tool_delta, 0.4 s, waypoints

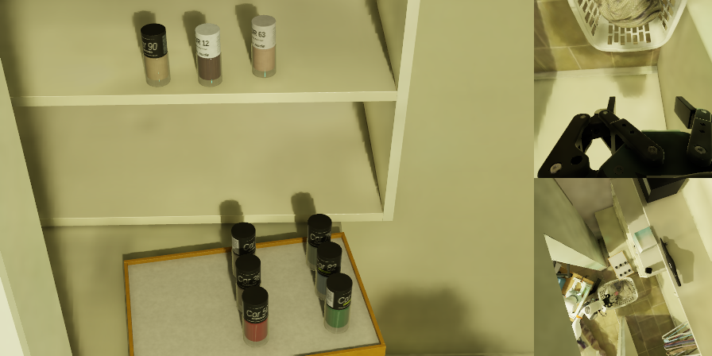R 287 832 411, 5 77 64, -100 1 7, 75. Camera 1504, -1 63 77, 100 1 0

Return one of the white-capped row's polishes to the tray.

R485505492499499500499
